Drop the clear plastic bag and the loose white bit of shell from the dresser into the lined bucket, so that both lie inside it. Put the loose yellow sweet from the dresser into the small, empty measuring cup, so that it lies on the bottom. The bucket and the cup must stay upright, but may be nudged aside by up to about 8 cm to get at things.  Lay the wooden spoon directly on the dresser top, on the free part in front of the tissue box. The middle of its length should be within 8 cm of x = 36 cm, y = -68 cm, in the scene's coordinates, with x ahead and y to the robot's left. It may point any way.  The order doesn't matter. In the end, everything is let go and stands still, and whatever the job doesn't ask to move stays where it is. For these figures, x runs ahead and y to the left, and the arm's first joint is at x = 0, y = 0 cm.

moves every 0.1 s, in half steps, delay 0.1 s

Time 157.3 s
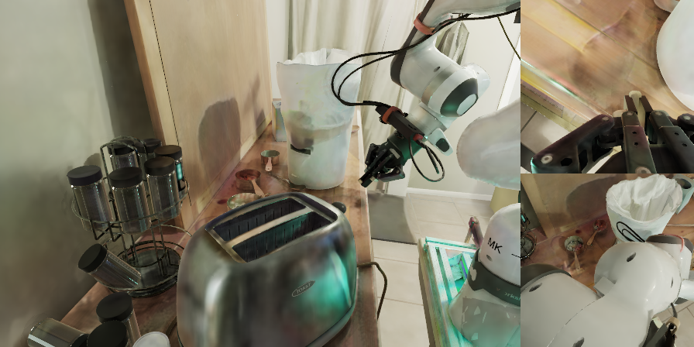C525 R564597441436576501472475593008e595464356

R506484580487492520492
R506480588485492520492
R505480574485494516492
R502480577479496515492
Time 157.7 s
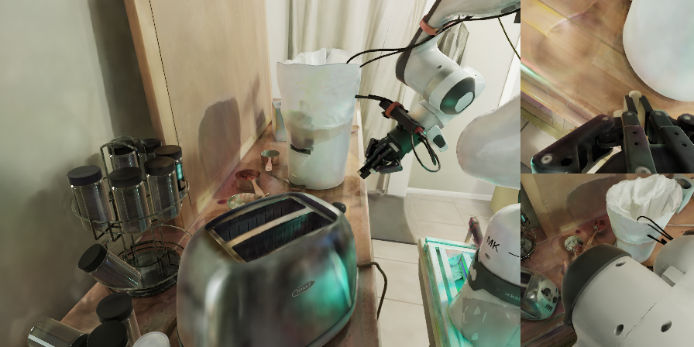C525 R566597453429571498473476593008e603465372

R496480578476498512492
R494476586474498512492
R493476572476496510492
R484476572474496510492
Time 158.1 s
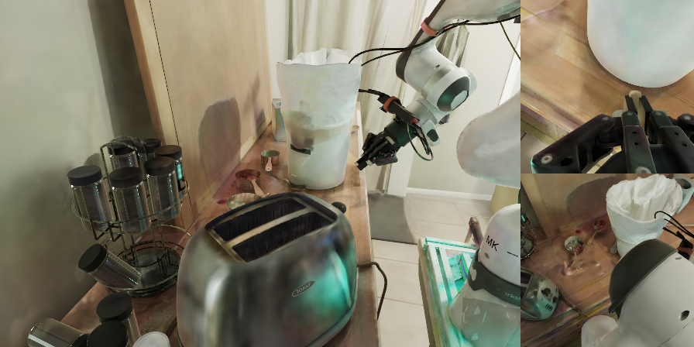C525 R566596465425566493474481595008e611468384

R476476575470496509492
R467474582467496507492
R469478566471494506492
R454478562471492504492
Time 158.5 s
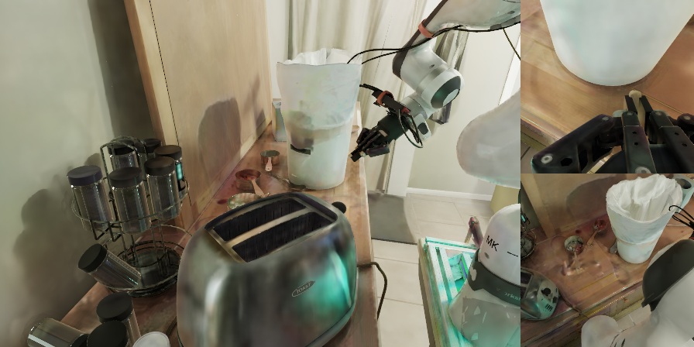C525 R565594477422561488476489597008e617474395

R440478557469490503492
R430474560465490503492
R438476549469490501492
R432476544469490501492
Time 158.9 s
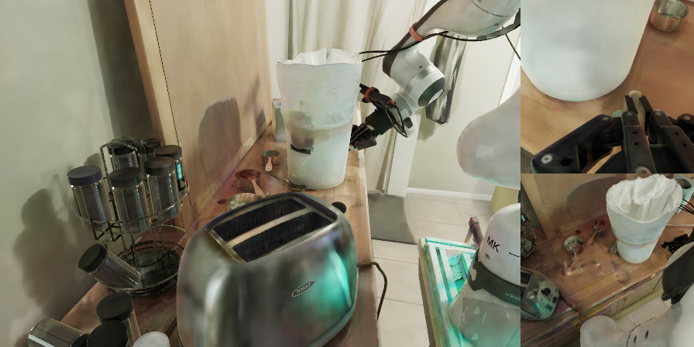C525 R557593487420556480475499597008e620481405

R427474539467490501492
R417470538465488501492
R429472529472488500492
R423472526470488499492
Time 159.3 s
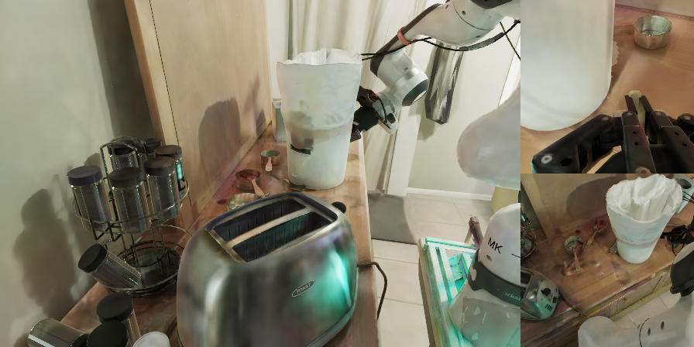C525 R548591494418550473474510596008e619489414

R417470523470488499492
R409466522465488501492
R423470516472488498492
R418474509472488498492
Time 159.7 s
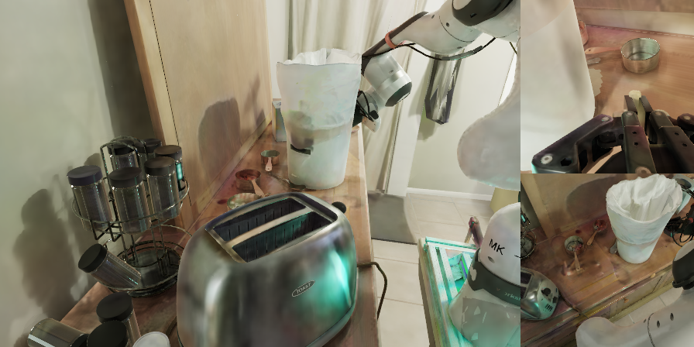C525 R537588499416543466472520594008e617497421

R413476502474488498492
R407474499472486498492
R418476495476486498492
R423482488480488497492
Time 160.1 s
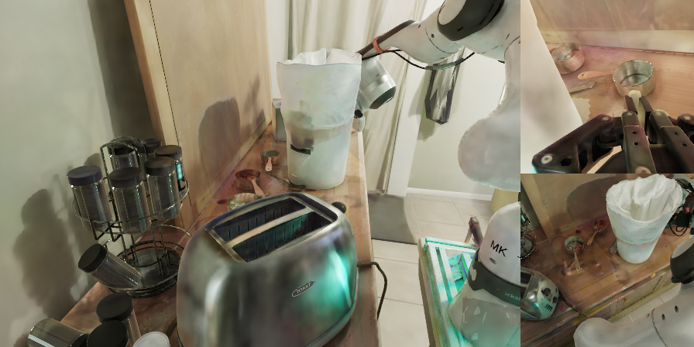C525 R525587501416537460470529591008e614505427

R434486481485490496492
R441486475487490494492
R447484473489490494492
R453482476491492493492
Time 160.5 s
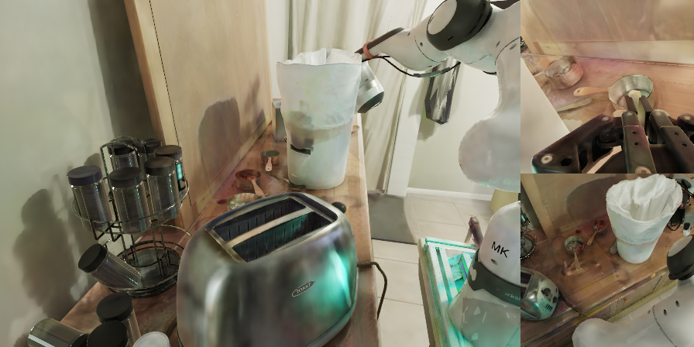C525 R517588500416533457468533589008e611509430

R459482479493492493492
R460482482493494493492
R462484484493494493492
R462484484493494493492
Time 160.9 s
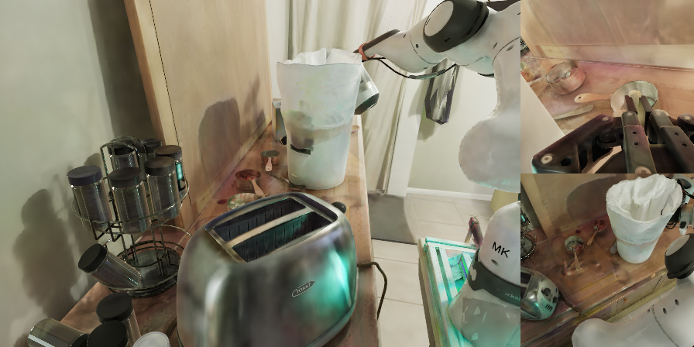C525 R514589498417532455466535587008e609510430

R460484484495494493492
R464484486495496493492
R470482487495496493492
R473482490495496493492
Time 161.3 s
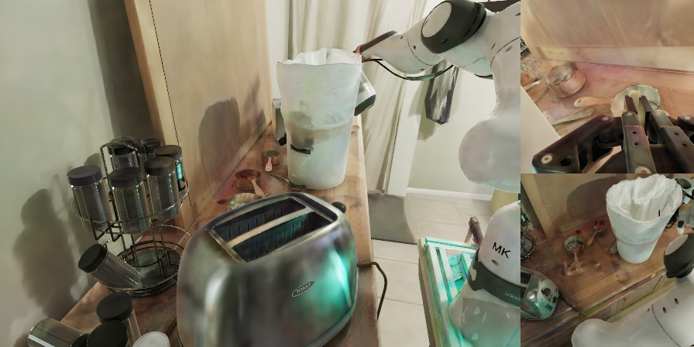C525 R512589497417532454465535587008e608511430

R477480490495496493492
R477480490495496493492
R477480490495496493492
R480482489497496493492
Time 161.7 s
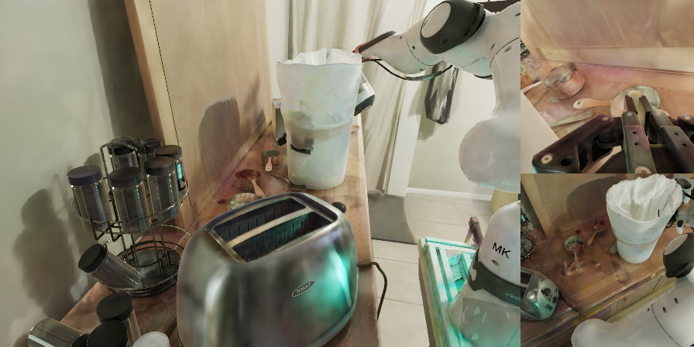C525 R510589498417532454466536587008e608511431

R487486490499496496492
R499490492
R509494493
R515496494
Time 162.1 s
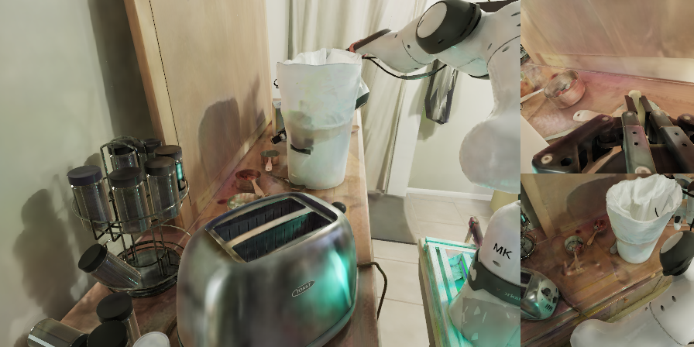C525 R507587497418533453465538586008e606511431

R515498494
R511500496
R505502495
R501502494
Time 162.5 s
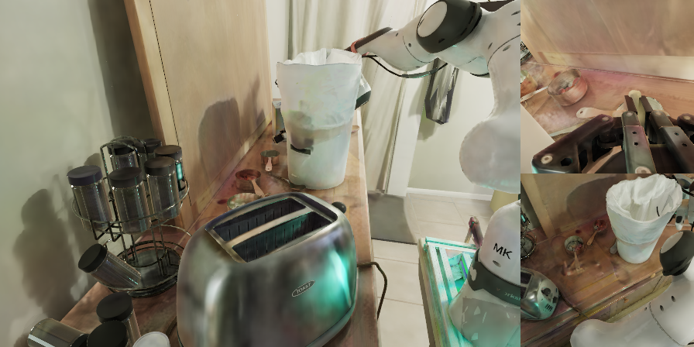C525 R508586497419533452465538586008e606510430

R499504494
R499504494
R501502496
hold
hold
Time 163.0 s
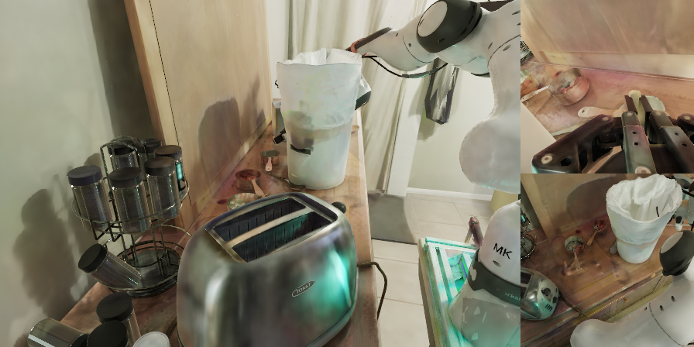C525 R508587496419533452465539585008e606510430

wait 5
R488512496
R479522491
R477522490
R471524491
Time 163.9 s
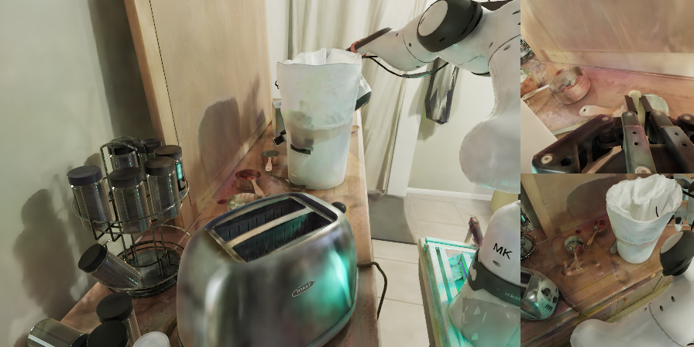C525 R508588495419533452465538585008e606510430

R468522495
R468520497
R470518499
R473516502
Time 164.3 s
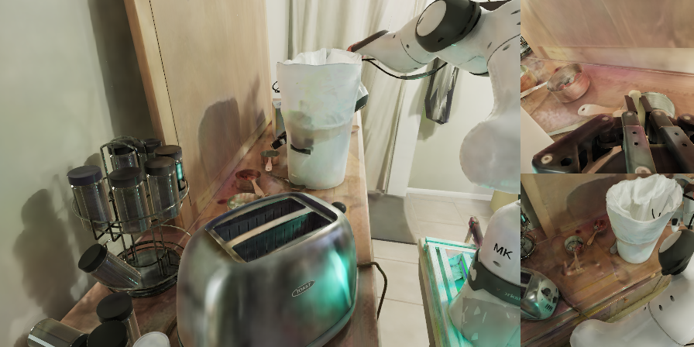C525 R506590493420534451465538585008e605510430

R477518504
R481520507
R480522509
R482520509
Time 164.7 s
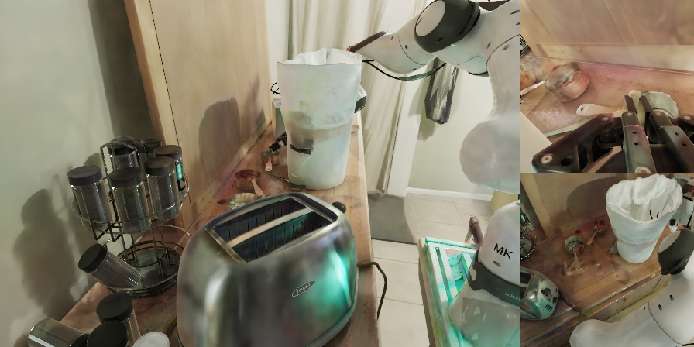C525 R505592492420534451465538585008e605510430

R482516509
R482514509
R482510511
R482510511
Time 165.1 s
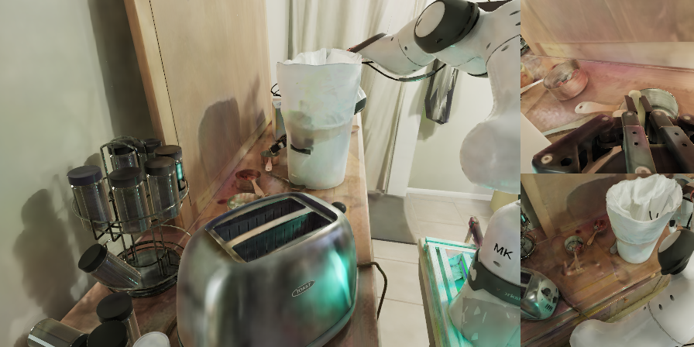C525 R505593492420534451465538585008e604511430

R482510511
R484508510
R486504510
R490498511
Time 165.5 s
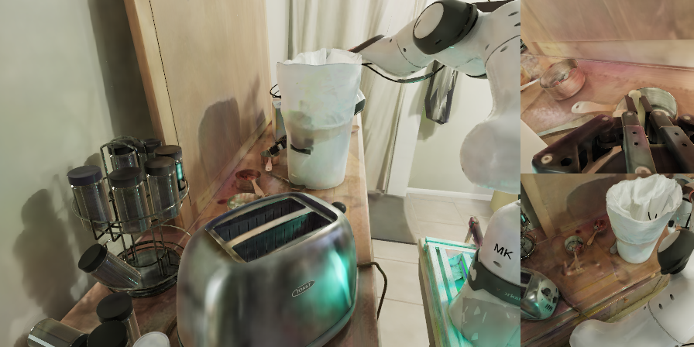C525 R504595492419534452465538586008e604511431

R494496509
R497494508
R500496502
hold
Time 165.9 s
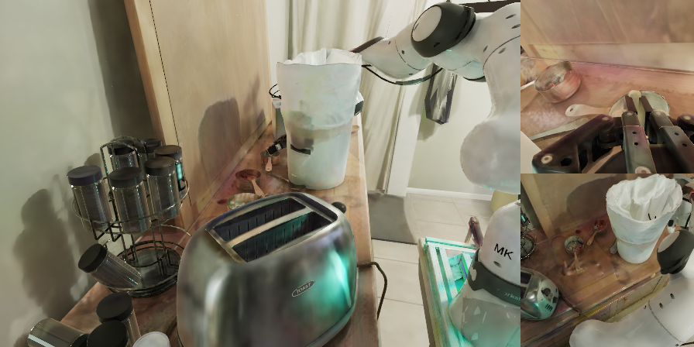C525 R503595494419533453465537586008e604513431

R501498496
R501498496
R503498496
R503498496
R503498496
R503498496
R503498496
R503498496
R503498496498500500514
R503498496498500500510
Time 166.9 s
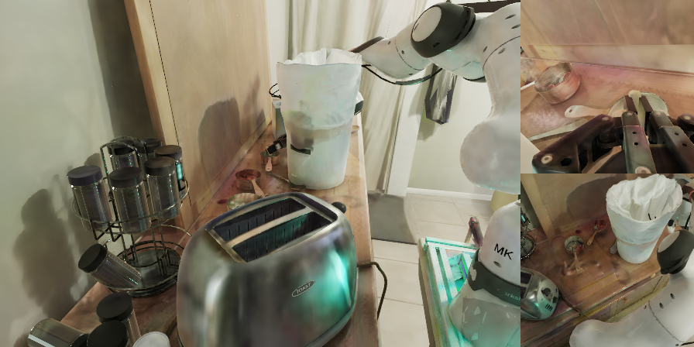C525 R503594494419533453465537586008e604513431

R503498496498500500509
R503498496
hold
hold
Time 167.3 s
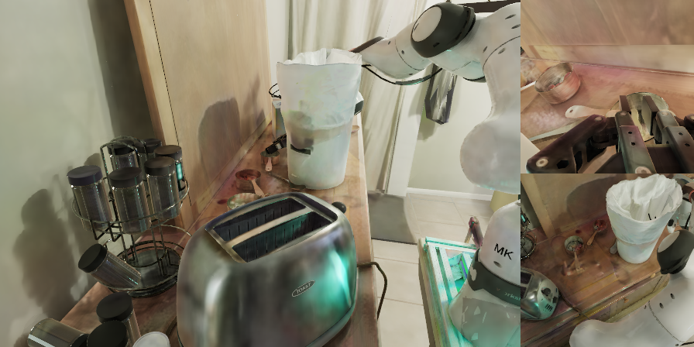C525 R503594493419533452465538586018e604513431

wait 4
R511482506
R522464514
R537452524506498499500
R545446535512498498500
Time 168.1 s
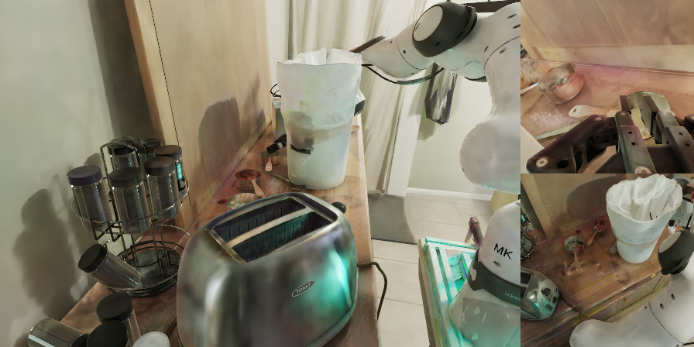C525 R505593494418532452465538585018e605512431

R550450544525494494500
R552460545536490491500
R552472541544484489511
R555480535549480487511
